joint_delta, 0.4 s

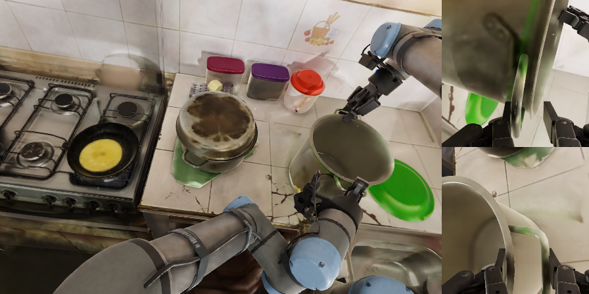R joints -113 -110 -87 -96 117 -85, 480 -596 193, -14 55 -82, 80 -42 -42, 42. L joints -158 -137 -84 22 97 -105, 245 -477 205, 47 -82 -32, 33 -17 93, 34. Camera 80 3 751, 52 -26 -81, -27 -95 13

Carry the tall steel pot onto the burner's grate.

R500507518475500500460 L500516502482500500501
